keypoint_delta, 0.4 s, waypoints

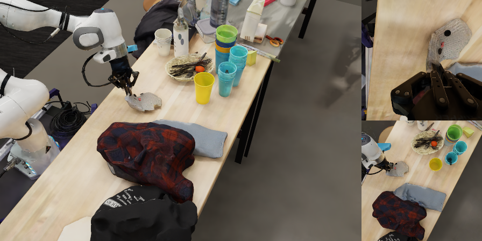R -218 1024 962, 19 93 -32, 98 -21 -4, 10. Camera 1118, 0 78 62, 100 0 0

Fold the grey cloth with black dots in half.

R542473514476498495458508496
